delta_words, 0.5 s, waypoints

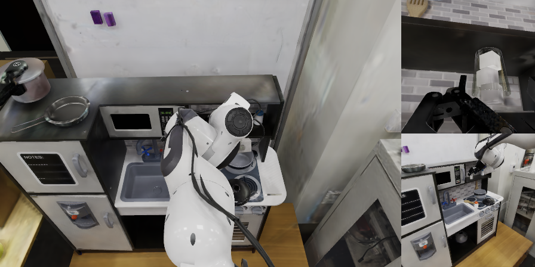R 39 682 699, -13 69 71, -98 -1 -18, 75. Camera 940, -1 73 68, 100 1 0

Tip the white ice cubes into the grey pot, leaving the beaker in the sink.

R right 4 down 1 away 12 tipaway 2 close 39
